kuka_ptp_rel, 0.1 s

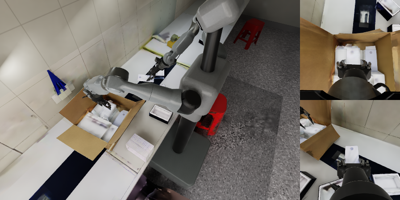R joints 50 36 -118 117 107 -6 26, 497 -177 139, 54 25 -80, 48 -88 4, 72. L joints 132 67 -49 -60 -69 3 50, 588 285 141, 1 -17 -99, -99 -11 1, 82. Camera -89 692 1163, 33 -51 -79, -84 -54 0

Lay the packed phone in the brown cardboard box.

R: PTP_REL {A1 0.67, A2 1.93, A3 -0.43, A4 -1.78, A5 -1.51, A6 0.63, A7 -4.22}
R: GRIP(57.8)
L: GRIP(83.4)
